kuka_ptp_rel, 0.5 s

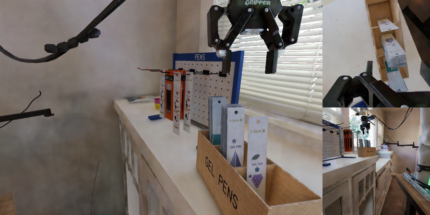R joints -19 5 -14 -91 -5 96 -77, 478 -342 252, -8 -8 -99, -70 71 0, 70. Camera 163 -463 272, 66 70 -27, 73 -68 0

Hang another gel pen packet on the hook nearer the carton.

PTP_REL {A1 -1.84, A2 -1.51, A3 -1.29, A4 -7.67, A5 -1.41, A6 7.19, A7 -9.21}
GRIP(70.3)
